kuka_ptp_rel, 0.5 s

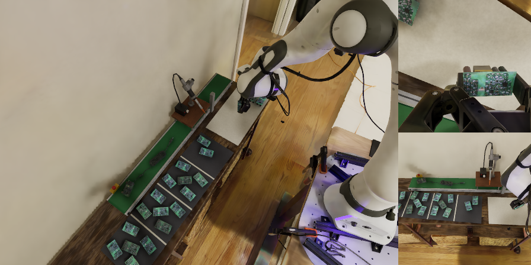R joints -38 41 10 -122 16 170 -72, 502 -259 89, 15 8 -99, -44 90 1, 61. Camera 311 430 993, 27 -43 -86, -85 -53 0

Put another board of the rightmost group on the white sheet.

PTP_REL {A1 0.69, A2 3.00, A3 -4.40, A4 7.29, A5 2.49, A6 -3.15, A7 8.28}
GRIP(21.3)
